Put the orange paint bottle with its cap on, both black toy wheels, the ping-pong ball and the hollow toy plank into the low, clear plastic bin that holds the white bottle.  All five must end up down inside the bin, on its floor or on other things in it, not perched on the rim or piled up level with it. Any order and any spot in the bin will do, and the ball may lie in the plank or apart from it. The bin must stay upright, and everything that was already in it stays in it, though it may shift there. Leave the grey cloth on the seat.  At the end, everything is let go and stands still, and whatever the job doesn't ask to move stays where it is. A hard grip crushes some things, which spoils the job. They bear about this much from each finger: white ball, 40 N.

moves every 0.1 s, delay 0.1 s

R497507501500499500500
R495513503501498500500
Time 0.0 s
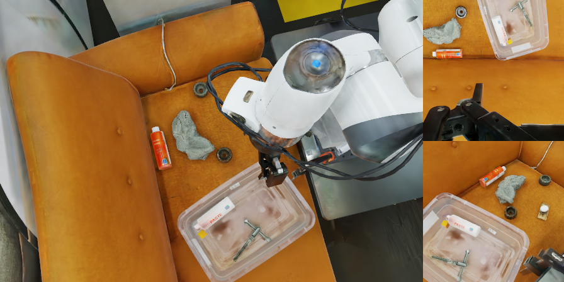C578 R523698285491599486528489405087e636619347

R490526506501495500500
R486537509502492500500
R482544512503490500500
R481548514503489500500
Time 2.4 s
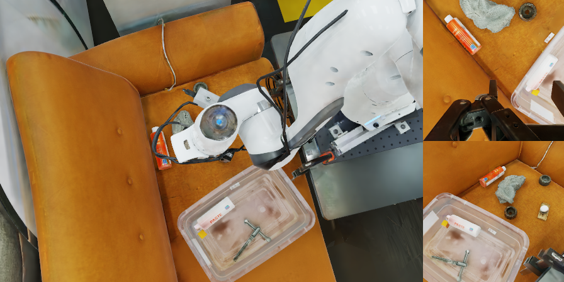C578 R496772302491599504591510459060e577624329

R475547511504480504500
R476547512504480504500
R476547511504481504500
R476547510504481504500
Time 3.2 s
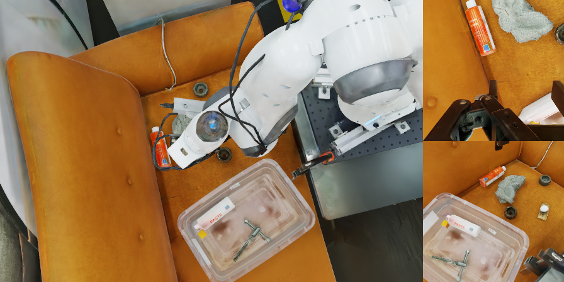C578 R486798308482598505598518495060e554642322

R475548510503483505500
R476548509503483505500
R476548508503484504500
R475548509502485504500
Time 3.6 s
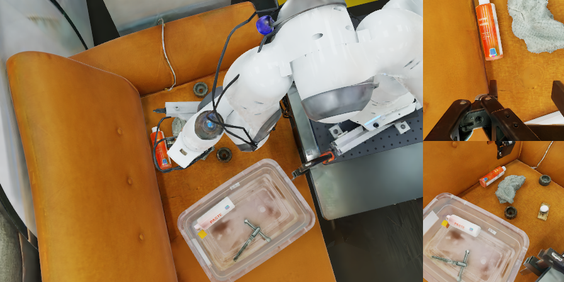C578 R480812312478597504597522510060e546655319

R475548509502486504500
R475549509501486504500
R475549510501489504500
R475549510500491503500
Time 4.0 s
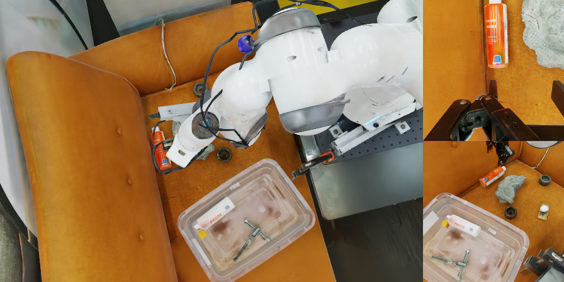C578 R475825314475597503595524522060e539668317

R475549510500493503500
R475549510500495502500
R481536505499496502500
R482533503499497501500
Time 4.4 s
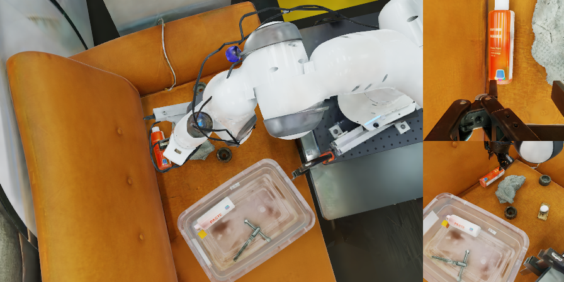C578 R470838318473596503593525526060e535682319

R484530502499497501500
R485528502
R489522502
R491520502
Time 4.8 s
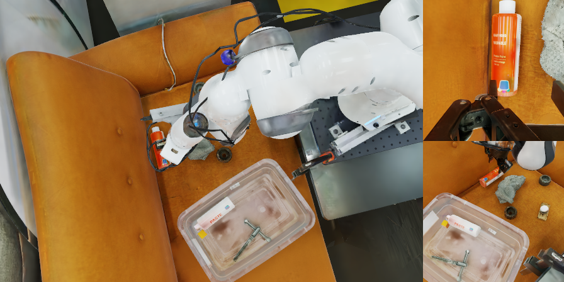C578 R466846319472596502593526527060e533691321

R492518501
R492516501
R493515501
R494514502
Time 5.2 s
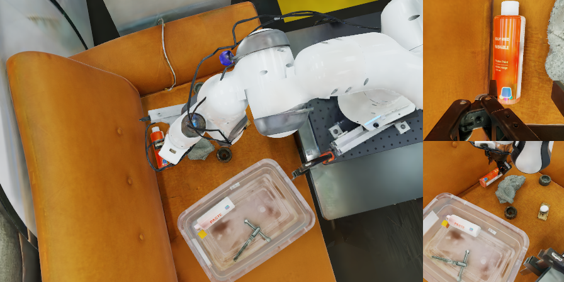C578 R464851320471596502592527527060e532696323

R495513502
R496513502
R496513502
R497510501
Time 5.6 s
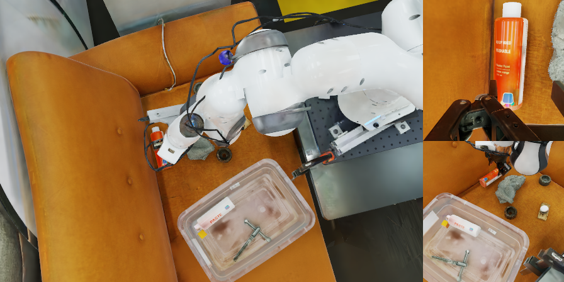C578 R463854321471596502592527527060e532700324

R498507500
R499504500
R500503500
hold
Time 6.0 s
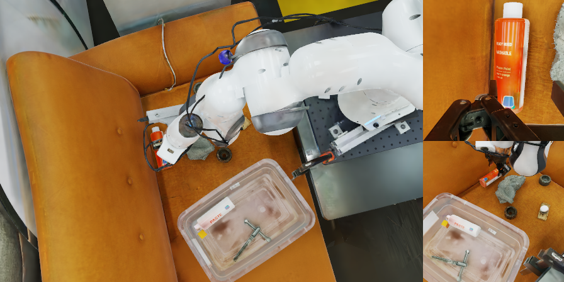C578 R462856321471596502592527528060e532701325

hold
hold
hold
hold
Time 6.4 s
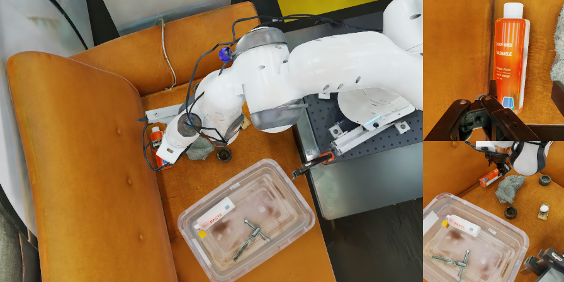C578 R462856321472596501592526529060e531702326

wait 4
R498505500499500502500
R496510500499500503500
R492519500498500507500
R488526500497500510500
R485532501497501509500
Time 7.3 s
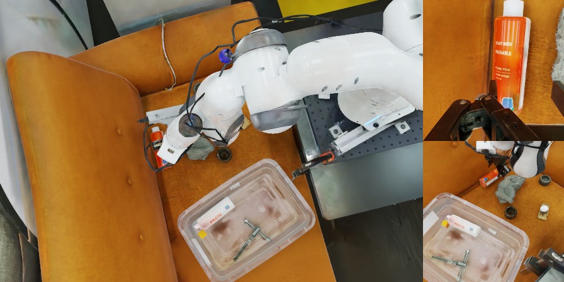C578 R462859321471596500591528529060e532705326

R483536499498501507500
R482531498499501505500
R481524498499502504500
R483519500499502503500
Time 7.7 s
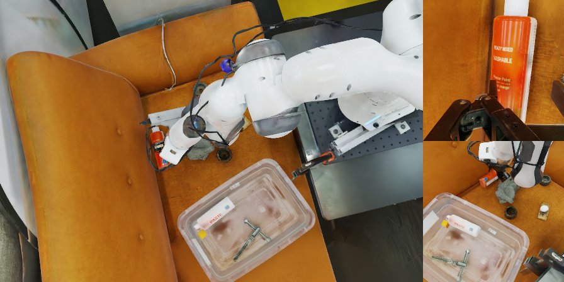C578 R460868321467594499590532530060e534716327

R485517499498503503500
R488514499498502502500
R490513499
R493510499
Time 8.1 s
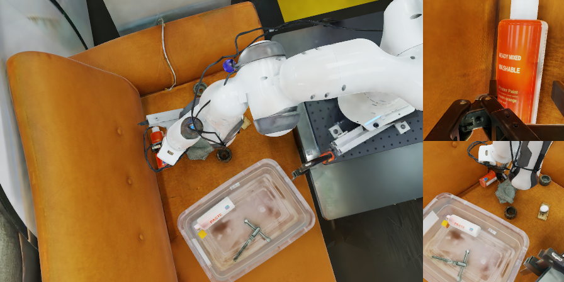C578 R456872321465594499590534529060e535723329

R494507499
R496504498
R498502498
R499501498500500501460
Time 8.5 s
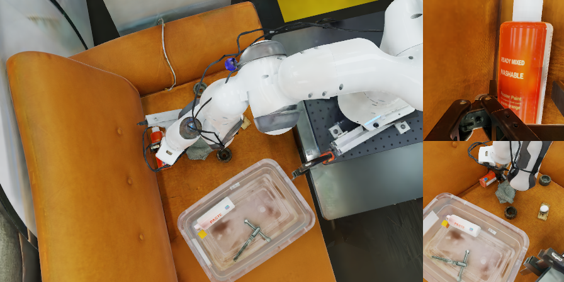C578 R455874321465594499590534528060e536726331

R499501498500500501460
R499501499500500500460
R501501499500500500460
R501501499500500500460
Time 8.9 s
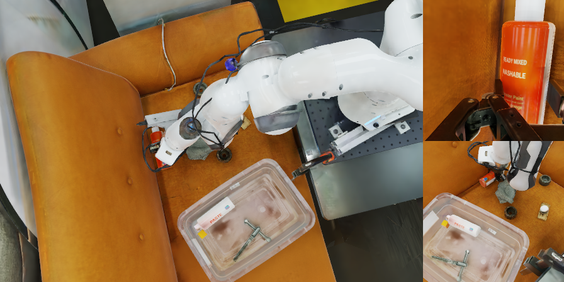C578 R454874321464593499590535528049e536726331

R501501499500500500460
hold
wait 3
R506490499
R510479499
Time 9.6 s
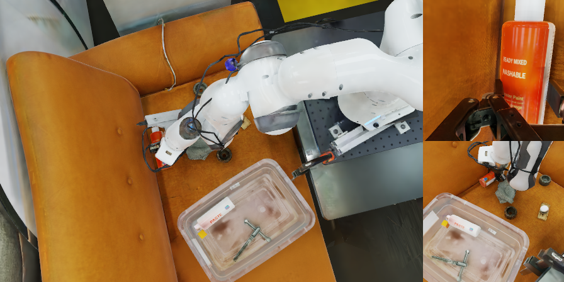C578 R454874321464593499590535528049e536726330

R519457497
R527436498
R532417496501504498490
R526427500501506497490
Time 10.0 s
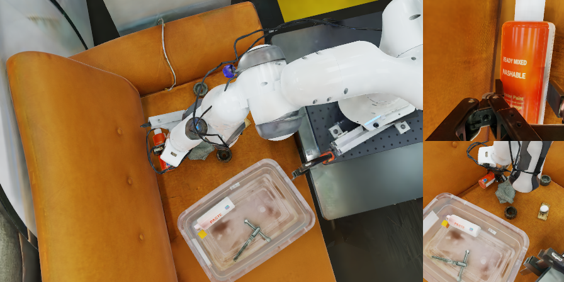C578 R458869318463593497588536531049e535720325

R532421498501508496490
R539419493501510494490
R534434497501509495490
R539430492501511494490
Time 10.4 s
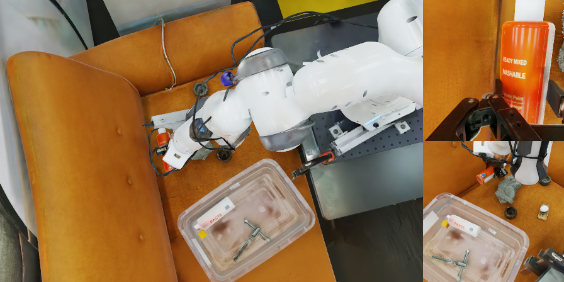C578 R464853315465594499590534528049e535702315

R541430487501513493490
R545428482502515492490
R536440487502512493490
R537443483501513493490
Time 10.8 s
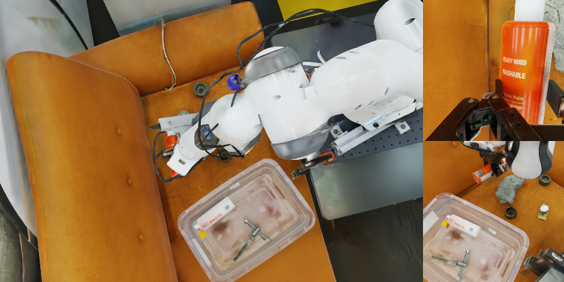C578 R473840309470595503593529521049e538685308

R538446480500514493490
R539450476500514493490
R538452472500514493490
R531458478500512494490
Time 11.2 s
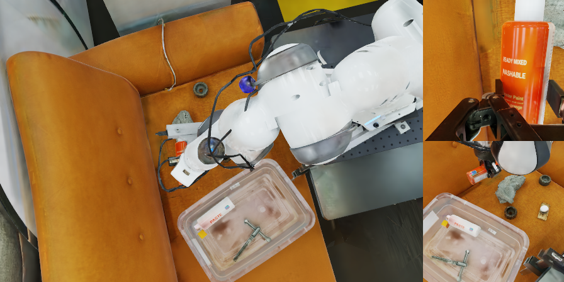C578 R481830301476597507597523513049e543672304

R530462477500512494490
R529464476499512494490
R523470483499510496490
R524471479499511496490e520469498
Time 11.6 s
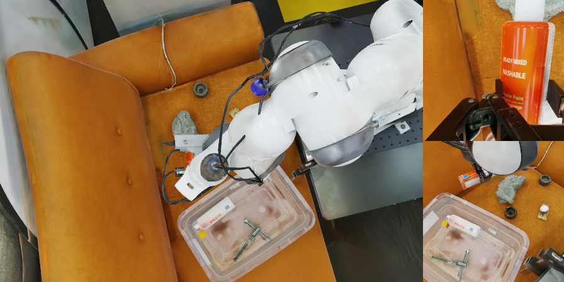C578 R489824292483598509599516505049e548664302

R525473476500512496490
R528476468500512495490
R529477463500511494490
R528481462499512495490
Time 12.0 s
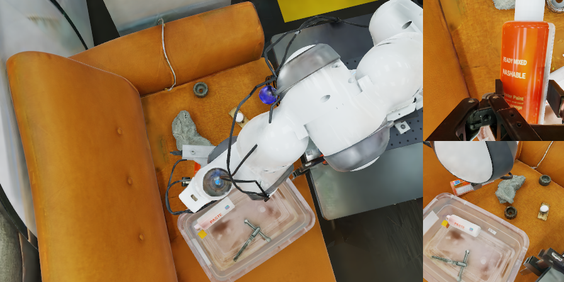C578 R496822283489599510599511497049e552661299

R523484463499512495490
R519490464499512496490
R517494464500512496490
R515501463500511497490
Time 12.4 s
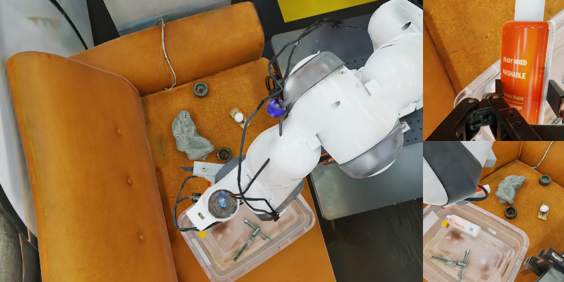C578 R505822271496599509599505489049e555660295

R513507463500511497490
R511515464500510498490
R509520465500509498490
R507525467500508499490
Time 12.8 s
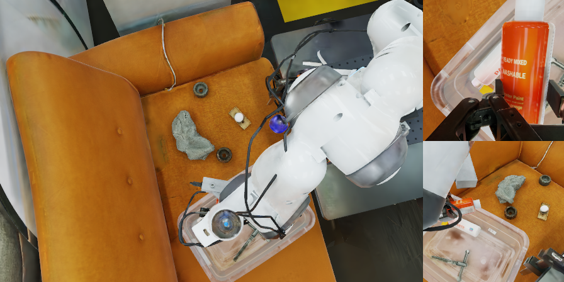C578 R512826259501600509598501482049e556664291

R505527468500507499490
R503530471500506500490
R502532472501505501490
R500535475501504501490
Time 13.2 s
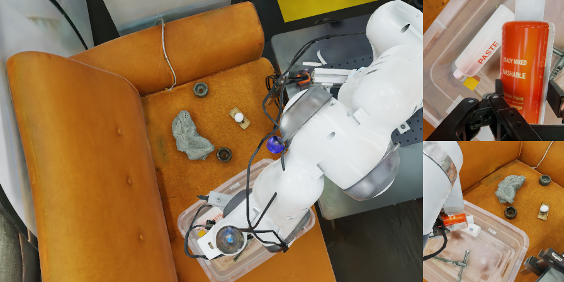C578 R516835250503600508598498479049e556673286

R499537476501504502490
R497539479501504502490
R495540481501504502490
R493538485500504502490
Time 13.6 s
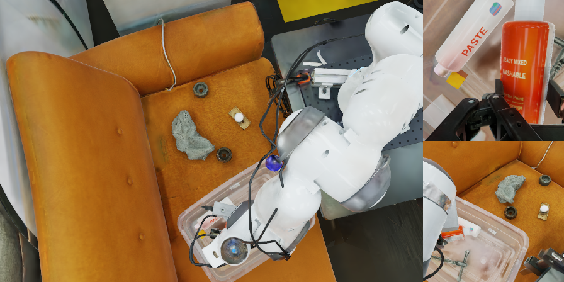C578 R520848243504600509598498478049e557685282

R491534488500504502490
R490528490500504502490
R489516492500504502490
R489511493500503501490
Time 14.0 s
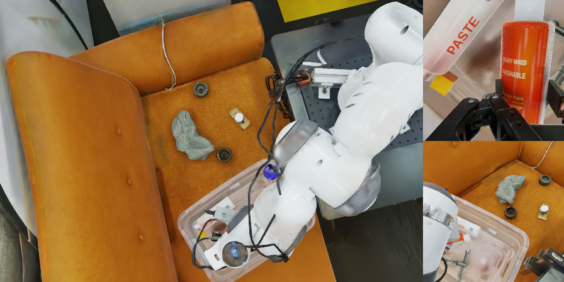C578 R520860241503600508598498478049e558697280

R490508494501503501490
R491506495501503501490
R491505496501503501490
R492504497501503501490
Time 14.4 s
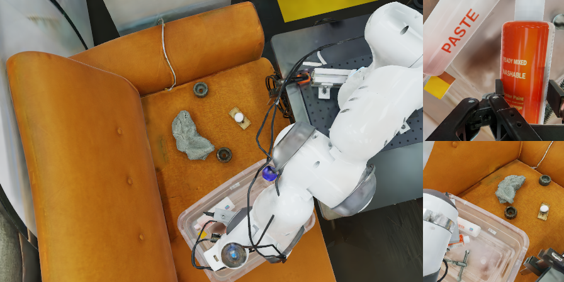C578 R520865240503600508598498478049e558703280

R492504497501503501490
R493503497500503501490
R493503497500503502490
R493500497500503502490
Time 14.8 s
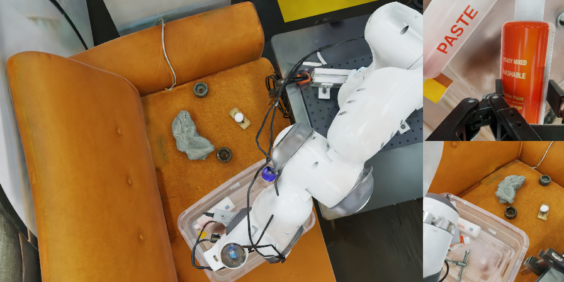C578 R520868240504600509598498478049e558706280

R492497497501503502490
R492497498501503502490
R492497498501503502490
R493497498501503502490
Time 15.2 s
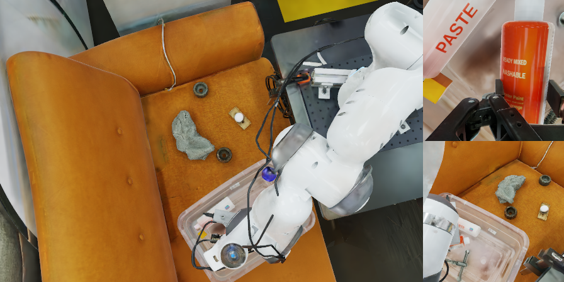C578 R520868239504600509598498478049e558707280

R493497499500503502490
R493497500501503501490
R494497501
R495497502
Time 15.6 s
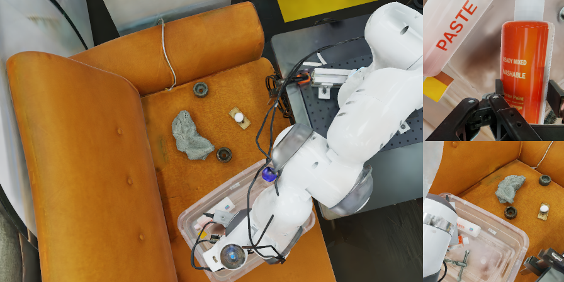C578 R519868239503600508597499476049e558707280

R497498502
R499498502
R500498501
R501498501
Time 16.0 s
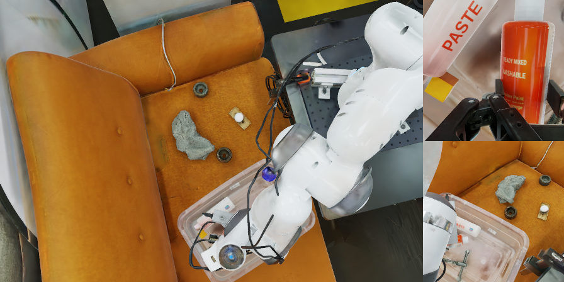C578 R518868239503600509597500475049e558707280

R501498500
hold
R500498501
R500498501
R500498501
R500498501
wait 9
R501499501500500500515
R501499501500500500515
R500499500499500500515
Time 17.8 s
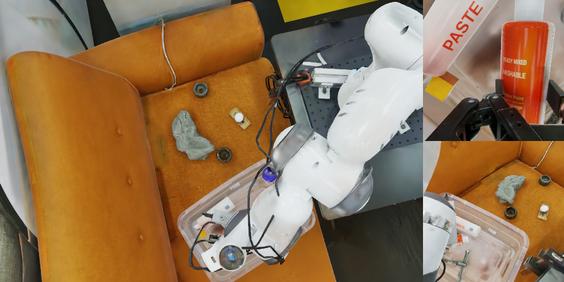C578 R518868239503600509597500475051e558707280

R500498500499500500510
R501488501
R501478502
R499458507
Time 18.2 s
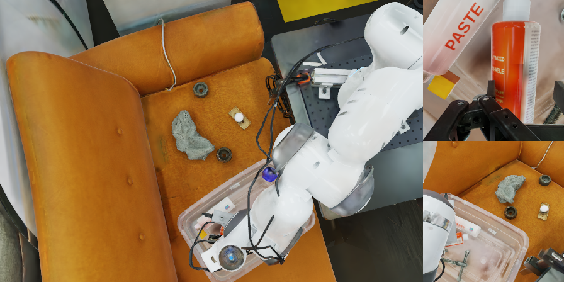C578 R518866239503600509597500475064e558704280

R498441512
R496432525
R496428536
R496438545
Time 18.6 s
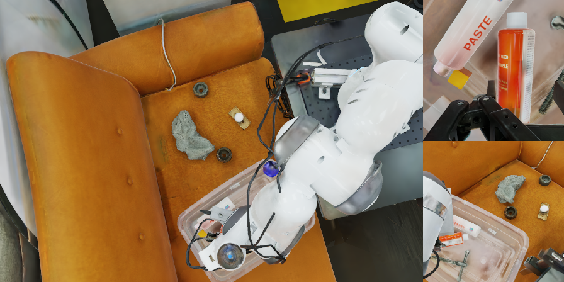C578 R516851242502600510597500474064e557690281

R496449549
R496462549
R495473547498497500500
R497483531498497500500
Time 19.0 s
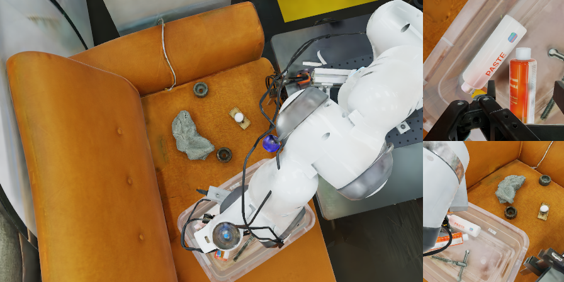C578 R514836257503599510596500473064e554673288

R495488529498497501500
R492491530498497501500
R488493535498497501500
R485494539498497501500
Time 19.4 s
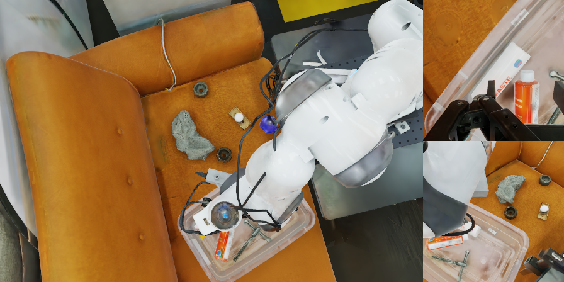C578 R513832269504599511596499473064e553667293

R483495541499498501500
R483497541500499501500
R483499540501499501500
R484501538502499500500
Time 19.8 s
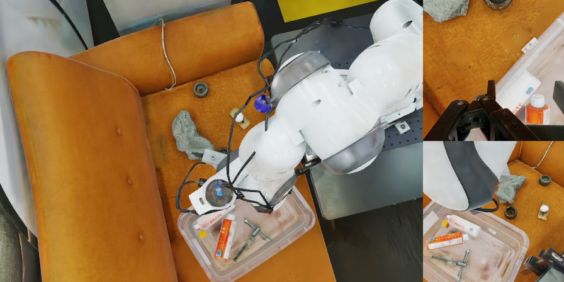C578 R510831284505599513596499471064e550665299

R483503537502500500517
R482505538503500500517
R482507539504500499514
R482509540504500499505
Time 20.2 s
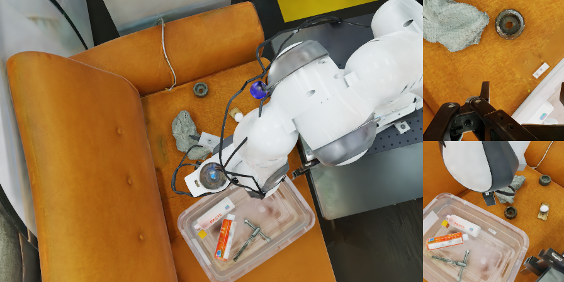C578 R508831297506598517595500468078e547664303

R482512540505500498500
R482515540505501498500
R481518540505501498500
R479521539505501498500
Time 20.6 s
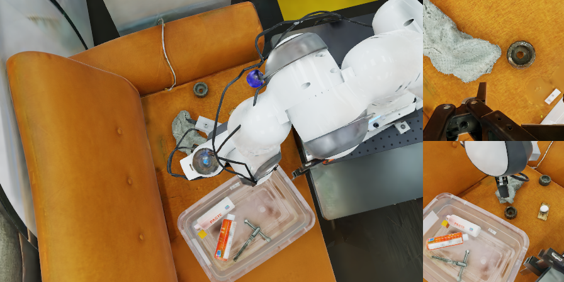C578 R506832311509597523593500464080e545665306

R476523539505500498500
R475525539505500498500
R475526539505500498500
R475527539505500498500
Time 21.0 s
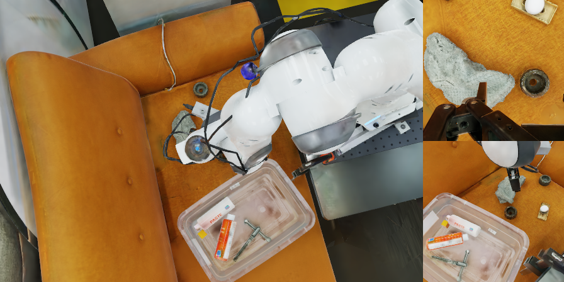C578 R504834325513595528592500460080e542669309

R475528539505500498500
R474529539505500498500
R474529539505499498500
R474530540504499498500
